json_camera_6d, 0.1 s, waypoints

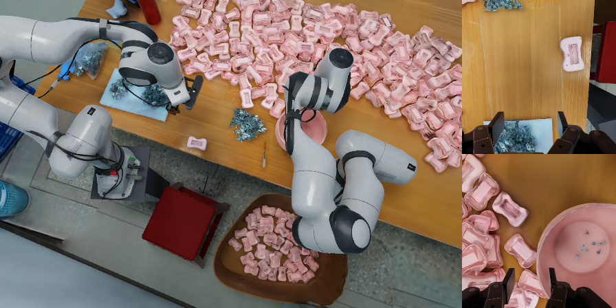R 313 -213 1198, 2 16 99, -16 97 -16, 44. L -197 -197 1186, 0 24 97, -33 92 -22, 69. Camera 1293, 0 -24 -97
{"right": {"position": [0.313, -0.213, 1.198], "rotation": [0.987, 0.157, -0.045, -0.162, 0.974, -0.157], "gripper": 0.044}, "left": {"position": [-0.197, -0.197, 1.186], "rotation": [0.945, 0.318, -0.080, -0.328, 0.918, -0.225], "gripper": 0.069}}

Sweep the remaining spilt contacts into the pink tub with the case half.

{"right": {"position": [0.312, -0.212, 1.201], "rotation": [0.988, 0.149, -0.039, -0.153, 0.974, -0.165], "gripper": 0.045}, "left": {"position": [-0.197, -0.197, 1.187], "rotation": [0.943, 0.323, -0.078, -0.332, 0.917, -0.221], "gripper": 0.068}}
